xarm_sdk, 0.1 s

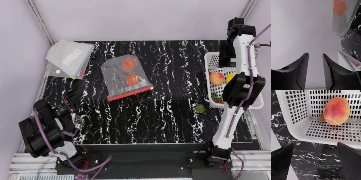R 472 -409 183, 22 -32 -92, -95 15 -28, 87. L 296 302 152, 59 -81 -1, 12 10 -99, 30. Camera -166 45 941, 51 -1 -86, -1 -100 0
right.set_servo_cartesian([472.0, -408.7, 182.8, -163.1, -15.9, -103.9])
right.set_gripper_position(845)
left.set_servo_cartesian([296.1, 302.0, 152.5, -90.4, 8.8, -143.8])
left.set_gripper_position(285)

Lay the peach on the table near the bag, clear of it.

right.set_servo_cartesian([447.1, -410.5, 137.7, -177.7, -14.9, -100.7])
right.set_gripper_position(849)
left.set_servo_cartesian([296.0, 302.0, 152.3, -90.4, 8.9, -143.8])
left.set_gripper_position(289)
